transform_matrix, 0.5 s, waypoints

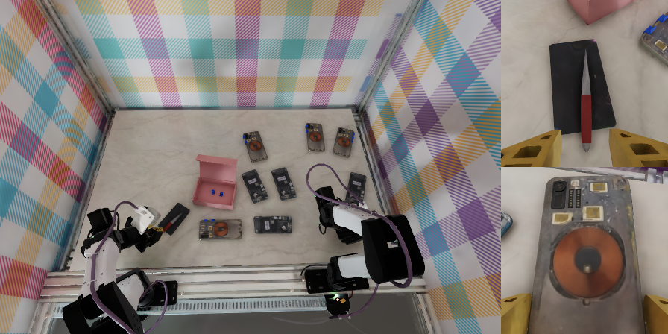R 177 -405 25, 9 -69 -72, -99 -15 1, 72. L 202 278 65, 49 -50 -71, -71 -71 1, 31. Camera -123 7 965, 51 -6 -86, -8 -100 2
right matrix: 0.114 -0.989 0.091 0.177 -0.706 -0.146 -0.693 -0.405 0.699 0.015 -0.715 0.025; gripper: 0.072
left matrix: 0.509 -0.708 0.490 0.202 -0.496 -0.706 -0.505 0.278 0.703 0.014 -0.711 0.065; gripper: 0.031

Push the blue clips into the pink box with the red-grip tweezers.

right matrix: 0.105 -0.989 0.104 0.180 -0.712 -0.147 -0.687 -0.405 0.695 -0.002 -0.719 0.026; gripper: 0.093
left matrix: 0.509 -0.707 0.491 0.202 -0.496 -0.707 -0.504 0.278 0.703 0.014 -0.711 0.065; gripper: 0.032
